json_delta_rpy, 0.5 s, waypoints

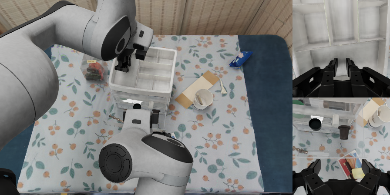R 387 -23 167, 38 -20 -90, -15 -98 16, 83. L 622 55 209, 0 2 -100, -96 27 0, 20. Camera 223 -18 858, 39 1 -92, -1 -100 -1

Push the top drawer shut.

{"right": {"position": {"x": 73.9, "y": 2.1, "z": -8.7}, "rotation": {"roll": 0.0, "pitch": -9.8, "yaw": 1.1}}, "left": {"position": {"x": -5.0, "y": -0.9, "z": -26.0}, "rotation": {"roll": -1.0, "pitch": 0.0, "yaw": -0.3}}}
